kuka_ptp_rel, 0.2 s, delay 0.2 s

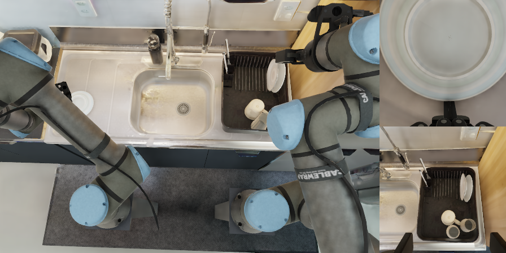R joints -73 -55 -112 -77 84 16, 380 -315 598, 46 1 -89, 0 -100 -1, 88. L joints -40 -138 -113 -16 96 -250, 444 607 13, -4 7 -100, -87 -49 0, 0. Camera -13 -42 1204, 31 2 -95, 3 -100 -1

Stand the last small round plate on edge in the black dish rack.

L: PTP_REL {A1 -0.16, A2 -0.04, A3 -0.03, A4 0.17, A5 0.01, A6 0.34}
L: GRIP(0.3)
